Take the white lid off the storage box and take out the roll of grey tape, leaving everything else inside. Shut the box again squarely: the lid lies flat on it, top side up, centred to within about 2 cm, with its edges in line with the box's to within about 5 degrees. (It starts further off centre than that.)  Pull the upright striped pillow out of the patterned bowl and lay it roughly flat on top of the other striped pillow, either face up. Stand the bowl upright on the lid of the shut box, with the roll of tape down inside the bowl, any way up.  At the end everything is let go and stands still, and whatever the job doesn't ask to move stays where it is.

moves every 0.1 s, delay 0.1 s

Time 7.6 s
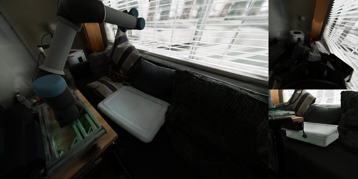C537 R458518555446534577575479562025

R480435459511505494490
R480427457511508494490
R484439466509508495490
R485434468509512494490
R486430469508517493490
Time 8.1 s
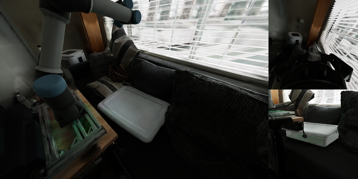C537 R452500543452529583577469556023

R487430469508521491490
R488431468507525489490
R489438468506526486490
R489446469504527484490
R490452469503527483490
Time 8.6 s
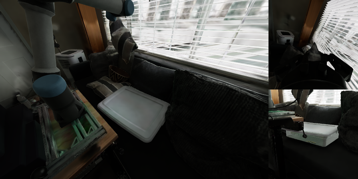C537 R449482535474527593583458536023

R490456469502527482490
R491457469502527482490
R491458469502527482490
R491458469502527482490
R492458469502527482490
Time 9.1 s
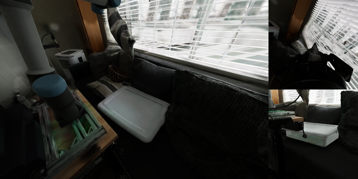C537 R446471527506528596581443512024

R492459469502527481490
R492459468502527481490
R493467475502520486490
R495475481502514490490
R496483487501508494490
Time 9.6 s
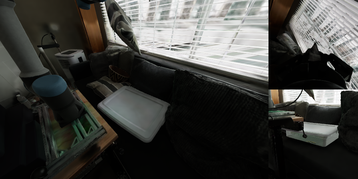C537 R444461520536524590570429491024

R497488491501504497490
R498491494
R498493495
R498494496
R499496498
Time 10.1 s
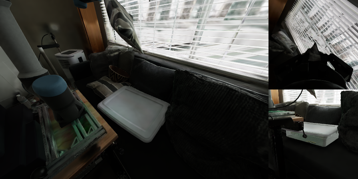C537 R443458517541522588567427487024

R499498499
hold
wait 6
R503504502500500499490
R509513508499500497490
R518527516499499494490
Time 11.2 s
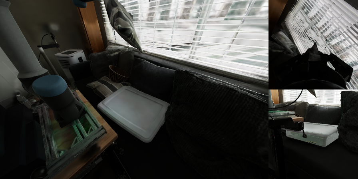C537 R443457517541521589566426487024

R529545524498499490490
R539564531497499486490
R548583535496499482490
R555601536495500478490
R559616533495500475490
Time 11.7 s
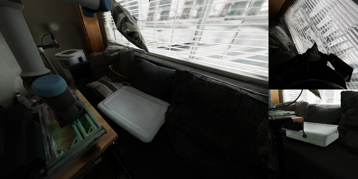C537 R452472524542518589558419489024

R546593523496500480490
R546602517495500479490
R546610510494501478490
R547624503493501475490
R537600500495501480490
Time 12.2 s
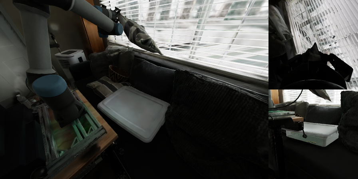C537 R467503531546513588537407494023

R534605493494501479490
R530606485494502478490
R527612479493502476490
R524613472493502476490
R519606469493502477490
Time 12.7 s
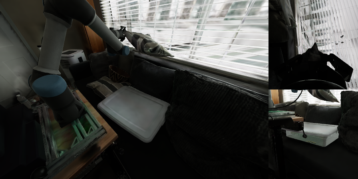C537 R477535529549507587514401499023

R513592468494502480490
R509575471495502483490
R505555478496502488490
R503536485497501492490
R501521491498501496490
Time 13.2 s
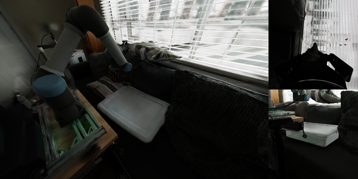C537 R481561521552502585495400505023

R501512495
R501506498
R501504499
R501503500
R501502500
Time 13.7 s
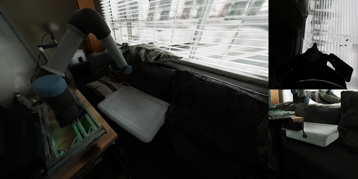C537 R481564519552501585492401506023

hold
hold
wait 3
R502504502
R504510504501500501490
R506515506501501502490
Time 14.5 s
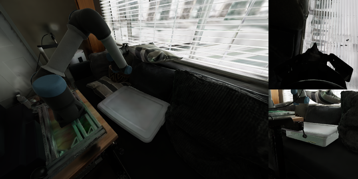C537 R482565519553502585492401507023

R507518508501501503490
R508520508501501504490
R508520509501501504490
R507520508501501504490
R505515507501501503540
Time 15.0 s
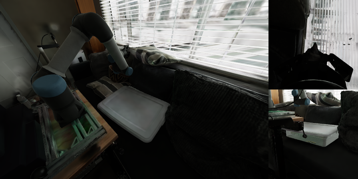C537 R484570521554502584495400506023

R503511505500501502540
R501507503500500501540
R500504502500500501540
R500503501500500501537
R499503501500500501522
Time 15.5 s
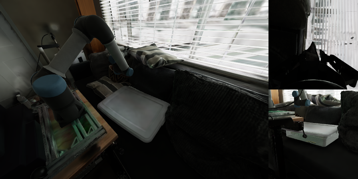C537 R485573522554503584496400505055

R499502501500500501508
R499502501500500501507
hold
hold
hold
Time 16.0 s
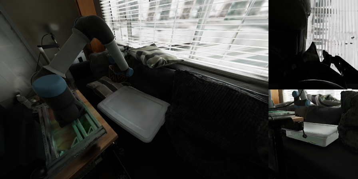C537 R485574522554503584497400505070

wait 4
R497499494
R494498489
R491497484
R489495481
R488494480
R488493479
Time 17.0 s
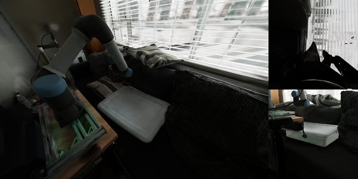C537 R483574520554504584498400506070

R488493479
R489491480499500500500
R489489480498500500500
R489487480497500501500
R489486480496500501500
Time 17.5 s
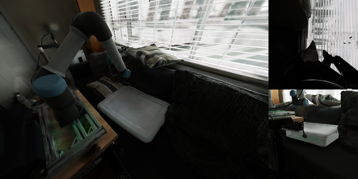C537 R480573514554504584498400506070

R489485480496500502500
R489485480496500502500
R490486482496500502500
R486474474491500504500
R481463467485500506500
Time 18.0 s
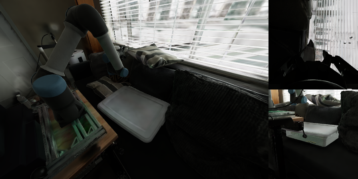C537 R476569508554509584500401511070

R477452460480500509500
R474445455477500510500
R472442451476500512500
R471441449475500512500
R477455459481500509500
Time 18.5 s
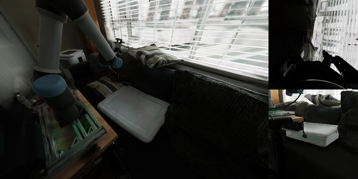C537 R470556498552531580510405530070

R484469471487500506500
R490482482492500503500
R495490490496500501500
R498495494
R499497496
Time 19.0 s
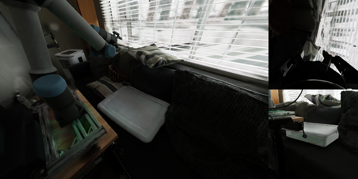C537 R465547490549545574516411543070

R500498498
hold
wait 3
R499505501499500501500
R497516503496500503500
R492535505491500505500
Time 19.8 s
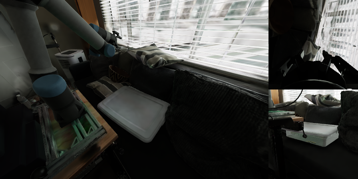C537 R465546489550545574516411544070

R486558506484499508500
R478581506477498510500
R469603503470497512500
R458621497463496514500
R464598496470496511500
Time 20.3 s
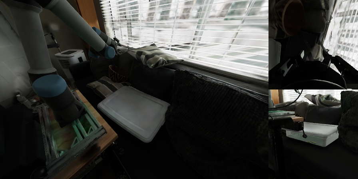C537 R460564490544562565522422559070

R456608487465495511500
R447617476460493511500
R456594478467494508500
R446605466460492508500
R438610451454489508500
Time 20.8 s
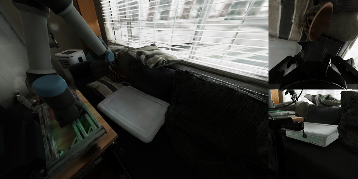C537 R447597486533586539526452584070

R449588458462491506500
R442593443456488506500
R438592428452485505500
R450572440461487504500
R447572426456484503500
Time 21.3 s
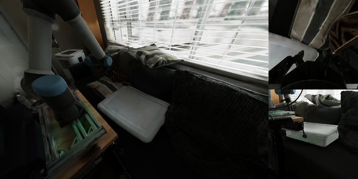C537 R430626471524597501518495598070

R447566416452481503500
R446562404447478502500
R448554396443475502500
R454542396443474501500
R462530401446474500500
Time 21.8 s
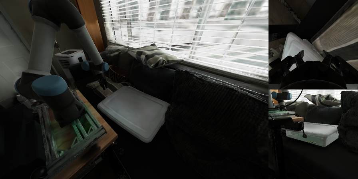C537 R414646445525587457498544590070

R470518411450475500500
R478510424456477500500
R484504437462479500500
R489501452470483500500
R493500466478487500500
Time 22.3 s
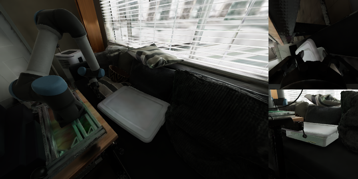C537 R405652419539558428479581554070

R496500479486492500500
R497500488492495500500
R498500494496498500500
R499501497
hold
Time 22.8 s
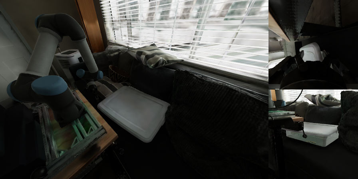C537 R403652412546547424475588540070

hold
hold
hold
hold
hold
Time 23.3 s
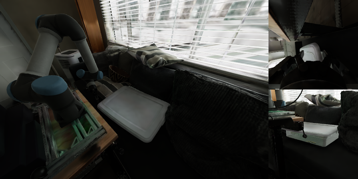C537 R403652412546546424475589539070

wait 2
R502502496
R505505491
R507508487
R509510484
R510512482
R509509485
R509509484499499500500
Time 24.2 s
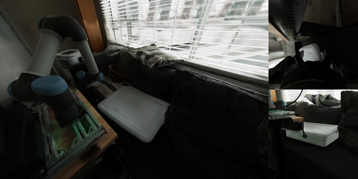C537 R405654409546546424475589539070

R509510483
R510510482
R510511481
R511512480
R509509484
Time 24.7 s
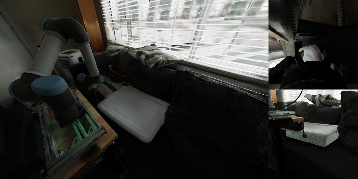C537 R408657404547546424475589539070

R506503488497500499492
R504496493495500498492
R501490496492500496480
R500486498489500494480
R498484501487500493472
